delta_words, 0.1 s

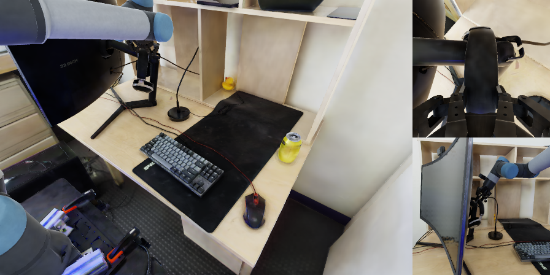R -290 322 946, -27 84 48, 96 26 9, 35. Camera 625, -1 66 75, 100 1 0

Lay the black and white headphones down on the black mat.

R right 2 up 41 away 1 tipleft 3 close 35
